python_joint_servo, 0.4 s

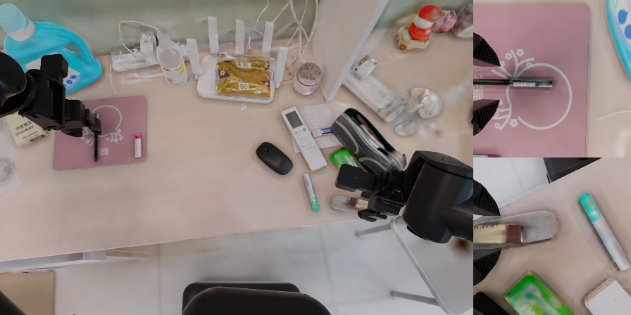R joints 71 -105 -61 -139 -44 74 37, 311 -314 35, 0 0 -100, 96 -29 0, 40. L joints 63 134 40 -62 143 63 22, 504 423 58, 8 1 -100, 12 -99 0, 40. Camera 167 11 849, 32 1 -95, 1 -100 -1
right.servo_j([1.233, -1.836, -1.056, -2.422, -0.775, 1.296, 0.638])
right.gripper.move(0.040)
left.servo_j([1.102, 2.342, 0.690, -1.077, 2.502, 1.097, 0.378])
left.gripper.move(0.040)

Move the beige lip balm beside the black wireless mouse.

right.servo_j([1.193, -1.855, -0.993, -2.399, -0.814, 1.264, 0.591])
right.gripper.move(0.037)
